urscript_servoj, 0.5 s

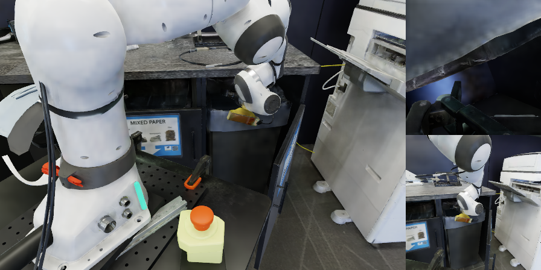R joints -29 80 34 -74 85 144 -131, 781 87 -163, 64 71 -31, -61 71 35, 88. Camera -225 -334 339, 72 41 -56, 49 -87 0
servoj([-0.5043, 1.3917, 0.5863, -1.2974, 1.4776, 2.5047, -2.2938])
rq_move(0)

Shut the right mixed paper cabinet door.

servoj([-0.5256, 1.2775, 0.4959, -1.3817, 1.3512, 2.4752, -2.2169])
